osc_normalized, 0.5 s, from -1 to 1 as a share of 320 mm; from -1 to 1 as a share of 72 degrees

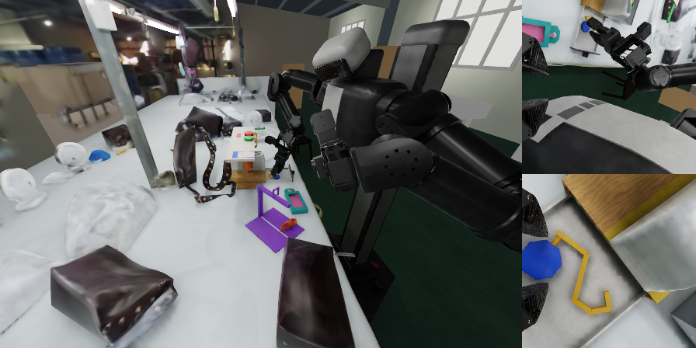R 205 -343 30, 17 -18 -97, -73 -69 0, 48. L 176 125 367, -32 -87 -37, -92 19 35, 24. Camera 482 658 662, -15 -84 -52, -98 18 -1

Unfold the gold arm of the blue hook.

[0.001, -0.001, -0.018, 0.000, 0.000, 0.000, -0.06, 0.000, 0.000, 0.000, 0.000, 0.000, 0.000, 0.48]
